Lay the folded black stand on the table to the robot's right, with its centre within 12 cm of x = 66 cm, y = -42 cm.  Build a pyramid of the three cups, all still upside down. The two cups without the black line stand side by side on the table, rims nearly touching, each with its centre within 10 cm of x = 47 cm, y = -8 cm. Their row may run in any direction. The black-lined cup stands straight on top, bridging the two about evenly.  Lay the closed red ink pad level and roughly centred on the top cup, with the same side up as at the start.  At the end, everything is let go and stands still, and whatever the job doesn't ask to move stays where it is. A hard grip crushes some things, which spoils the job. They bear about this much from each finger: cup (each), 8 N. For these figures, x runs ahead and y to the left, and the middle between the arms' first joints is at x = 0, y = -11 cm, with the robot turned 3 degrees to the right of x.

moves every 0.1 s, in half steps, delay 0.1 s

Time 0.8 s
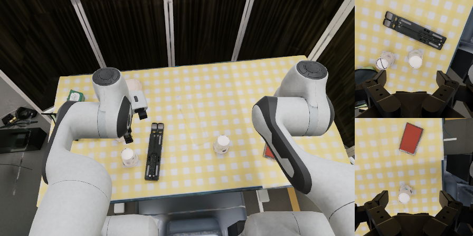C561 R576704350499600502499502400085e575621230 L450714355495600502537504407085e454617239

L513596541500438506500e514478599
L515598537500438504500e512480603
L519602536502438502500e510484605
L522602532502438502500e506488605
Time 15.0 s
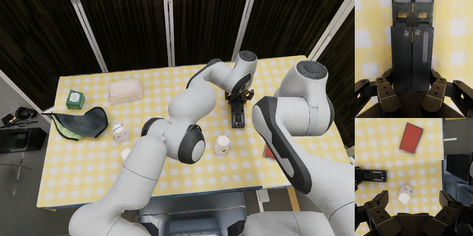C561 R576704350499600502499502400085e575621230 L570777421505600497600495494059e492686333

L489512511507500511490
L491508509505500510490
L494506506504498506490
L496502504
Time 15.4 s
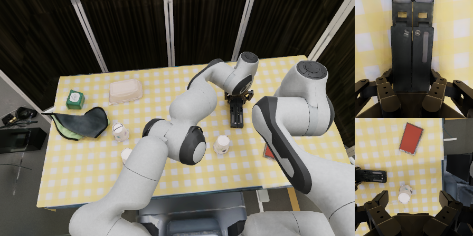C561 R576704350499600502499502400085e575621230 L569778422501600499600499492059e493687333

L496502504
L496502504
L496502504
L498502502
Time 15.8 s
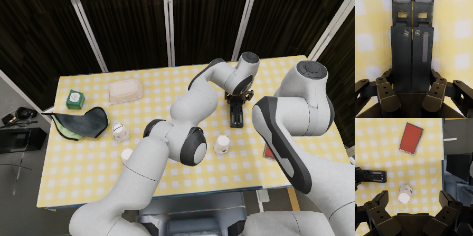C561 R576704350499600502499502400085e575621230 L569778423500600500600500493059e494688332

hold
hold
hold
L500502502500500500527
L500502502500500500527
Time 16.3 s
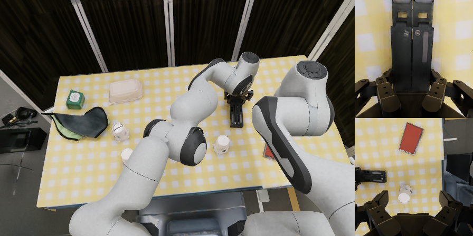C561 R576704350499600502499502400085e575621230 L568778423500600500600500493059e494688332

L500502502500500500527
L500502500500500500521
L504498498498500498509
L506496496
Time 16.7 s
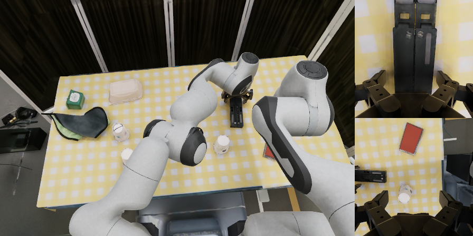C561 R576704350499600502499502400085e575621230 L568779423499600500600501494085e494689333

L506494496
L506496494
L504498494
L505498492
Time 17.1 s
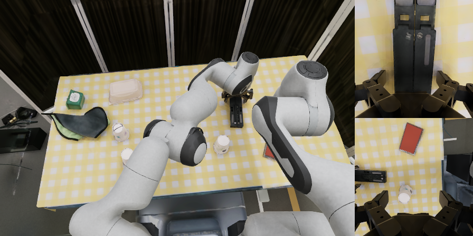C561 R576704350499600502499502400085e575621230 L568778424500600501600500494085e494689332

L502500494
L500500494
L500466496
L498430496
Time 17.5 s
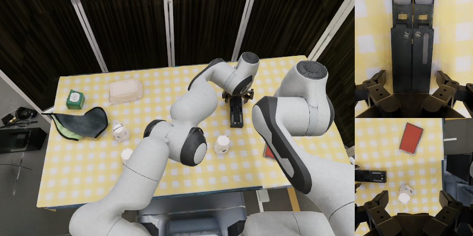C561 R576704350499600502499502400085e575621230 L569778423500600501600500494085e494687332

L493398485502508500500
L484376475506514500500
L466390449512528501500
L449416430518540501500
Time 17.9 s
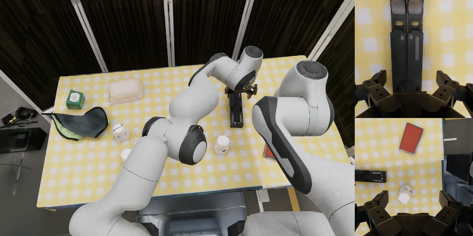C561 R576704350499600502499502400085e575621230 L572764424503600504599497490085e491678331

L433448412522548502500
L422468399522552502500
L416478393522554502500
L416478395524554500500
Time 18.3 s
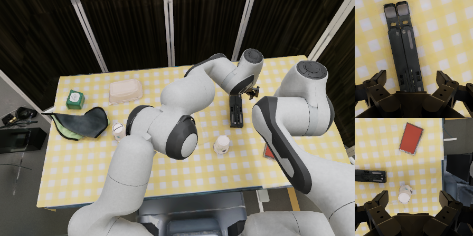C561 R576704350499600502499502400085e575621230 L569757415509599515594497467085e483657328

L416474397524552496500
L418472399525552494500
L420472401525552494500
L419472403525552492500
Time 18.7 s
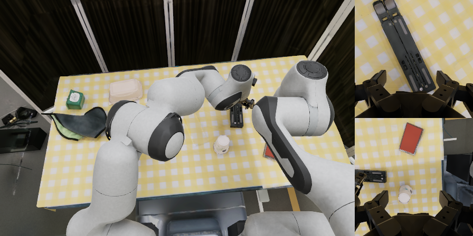C561 R576704350499600502499502400085e575621230 L563754404519595524583497444085e474642322

L423476404523552490500
L423478404521550490500
L423484406521550488500
L425486408519550487500
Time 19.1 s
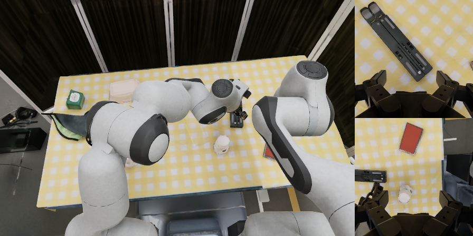C561 R576704350499600502499502400085e575621230 L558751393534590527566497425085e464634317

L427492408519550485500
L429496408517550485500
L431504408515550483500
L437512409514550481500
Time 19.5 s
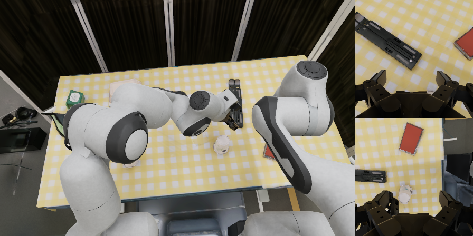C561 R576704350499600502499502400085e575621230 L551748382548584524546500411085e451632316

L447522413510548479500
L460530421506544476500
L472530428504538476500
L484524445499528482500
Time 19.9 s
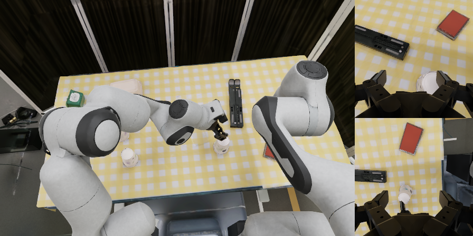C561 R576704350499600502499502400085e575621230 L543750374559579518527502404085e437636318

L490520447499524484500
L492514451499522486500
L490514451501522488500
L486516451499520490500
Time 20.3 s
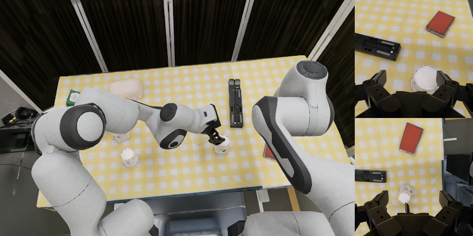C561 R576704350499600502499502400085e575621230 L543751370566574513518501402085e427643322

L484518453499518492500
L484520453498518494500
L484518451498518494500
L486516455498516494500
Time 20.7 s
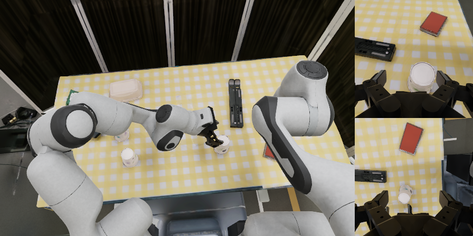C561 R576704350499600502499502400085e575621230 L541753368568572509512501401085e420648324

L489514459498512496500
L491512463498510496500
L493510465498508498500
L493510465498508500500
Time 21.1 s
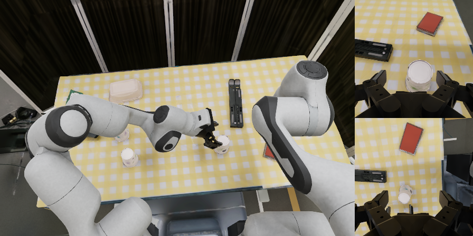C561 R576704350499600502499502400085e575621230 L541753367570571508510501401085e417651324

L491510467498508500500
L490508471498506500500
L491506481
L495504490
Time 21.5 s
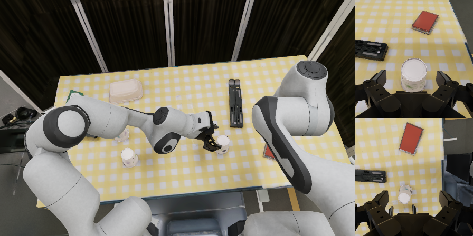C561 R576704350499600502499502400085e575621230 L540754363570571505507500400085e415652324

hold
hold
L504500502
L502500504
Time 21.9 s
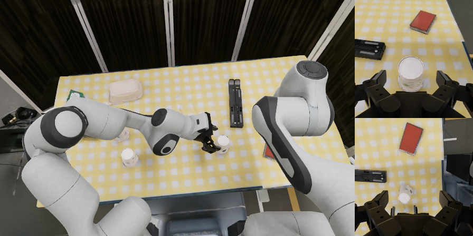C561 R576704350499600502499502400085e575621230 L540754362571570505507500400085e415653324

L502500504
L502502504
L500502504
L500502504
L502502504
L502502504
L520514506
L540528505
L540528505
L548528506
L545524510
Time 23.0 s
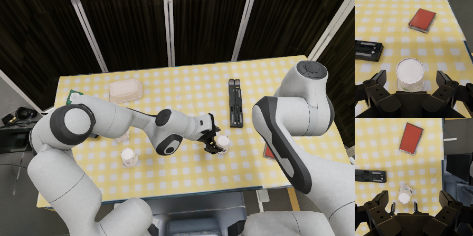C561 R576704350499600502499502400085e575621230 L545758362570571503504500400085e420653327

L541522511
L527514512
L523512512500494498500
L519510514500494498500
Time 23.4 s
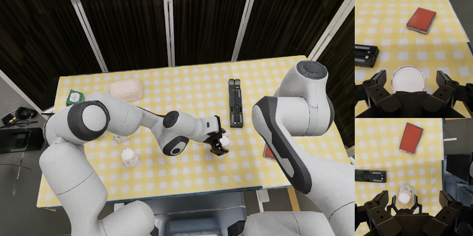C561 R576704350499600502499502400085e575621230 L550762362570571503503501400085e427655331

L517510513498492498500
L517508511498492498500
L519508512498492496500
L519508510498492496500
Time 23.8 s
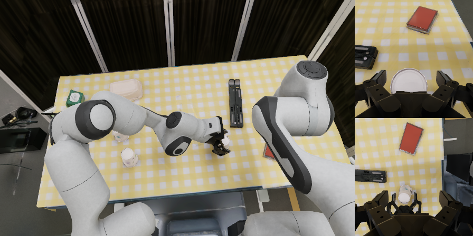C561 R576704350499600502499502400085e575621230 L552764362570572503503501400085e431655333

L517508509498492496500
L515506509498494498500
L511500511498494498500
L507496511498492496500
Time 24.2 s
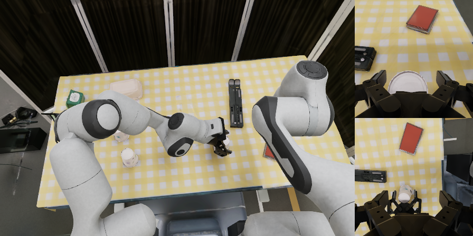C561 R576704350499600502499502400085e575621230 L554766362570572503503501400085e434655333

L505496510498492496500
L503498510498492496500
L505496508498492496500
L504496506498494498500
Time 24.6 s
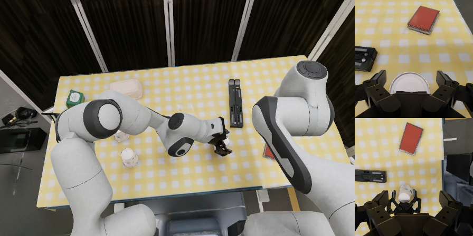C561 R576704350499600502499502400085e575621230 L554766363570571504505501400085e435656334

L504496504
L500498502
L498498504
hold
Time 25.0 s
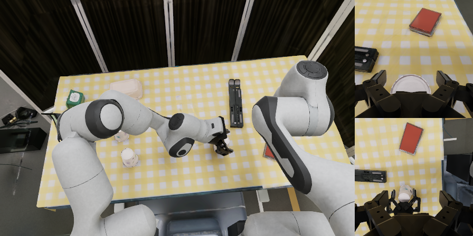C561 R576704350499600502499502400085e575621230 L555765364571570505507500400085e435656334

hold
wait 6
L498498500500500500463
L498498498500500500463
L498498498500500500463
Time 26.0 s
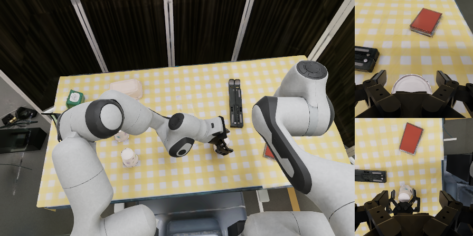C561 R576704350499600502499502400085e575621230 L555765364571570505507500400070e435656334

L498498498500500500477
L498498498500500500492
hold
hold
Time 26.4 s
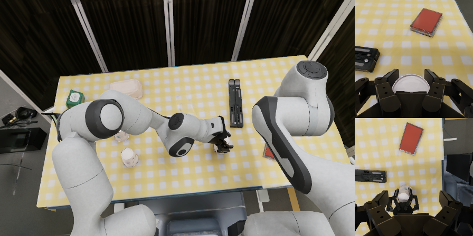C561 R576704350499600502499502400085e575621230 L554765364571570505507500400047e435655333

L498500496
L498502496
L498500496
L498500496
hold
L498478496
L498456498
L498436498
L496424502
L494444504
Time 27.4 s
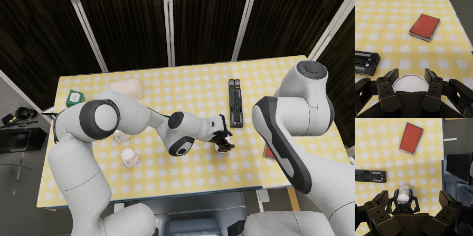C561 R576704350499600502499502400085e575621230 L555758363572569505507500400047e432653332

L492468503
L494488502
hold
hold
